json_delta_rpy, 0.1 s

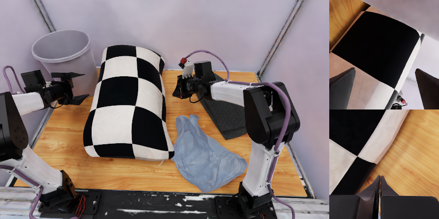R 455 -57 107, 54 67 -51, 63 -72 -29, 0. L 439 351 159, 85 -26 -45, 48 6 87, 87. Camera -124 -25 712, 62 1 -78, 3 -100 1

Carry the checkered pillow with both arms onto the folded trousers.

{"right": {"position": {"x": 0.5, "y": 0.3, "z": -2.6}, "rotation": {"roll": 0.1, "pitch": 0.1, "yaw": 0.2}}, "left": {"position": {"x": 2.5, "y": -1.3, "z": -6.7}, "rotation": {"roll": -0.8, "pitch": -0.1, "yaw": 0.0}, "grip": 1.00}}
